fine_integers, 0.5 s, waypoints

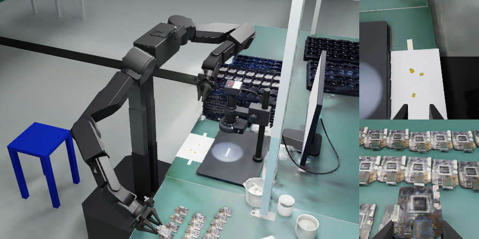R 427 -632 61, 86 1 -51, 2 -100 2, 36. L 323 9 252, -1 -68 -74, -100 1 0, 16. Base. Camera 965 -1566 1295, -36 74 -56, 90 43 0
42660,-63213,6055,27238,475,15577,3642,32332,883,25166,17815,-17937,6906,1632,0,0,0

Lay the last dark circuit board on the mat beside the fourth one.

42801,-65362,2255,27208,6,15406,0,32332,883,25166,17810,-17919,6832,1734,0,0,-8
